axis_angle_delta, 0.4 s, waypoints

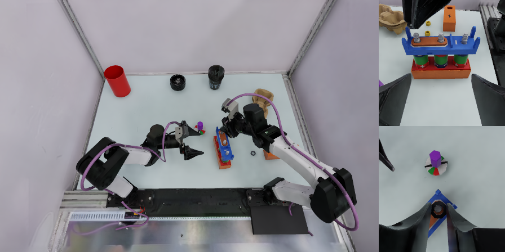R 275 -108 178, 56 63 -54, 76 -65 2, 23. L 210 0 153, 11 -99 -4, -99 -11 1, 87. Camera -183 30 969, 51 1 -86, 0 -100 -2

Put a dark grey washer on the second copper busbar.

right position: 0.0 0.2 -1.2; rotation: 0.22 0.96 -0.18 0.2; gripper: 1.0
left position: 0.0 0.0 0.0; rotation: -0.31 -0.94 -0.17 0.3; gripper: 8.8
